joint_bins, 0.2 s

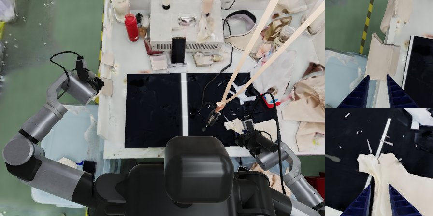R joints 28 -65 0 -132 -44 43 -77, 279 -331 44, 56 19 -81, 32 -95 0, 32. L joints -66 90 -57 -105 77 66 37, 463 367 213, 44 8 -89, 22 -98 2, 31. Camera 44 53 1224, 29 0 -96, -1 -100 0

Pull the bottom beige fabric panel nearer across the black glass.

128 128 128 128 128 128 128 80 123 124 127 93 110 143 84 79
